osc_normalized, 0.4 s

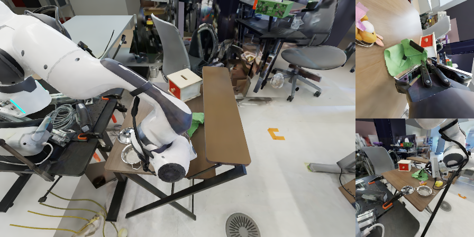R 692 -16 91, -3 91 -41, 21 41 89, 8. Camera 734 -503 613, -7 69 -72, 99 11 0

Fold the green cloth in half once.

[0.001, -0.040, -0.028, -0.093, -0.113, 0.066, 0.99]
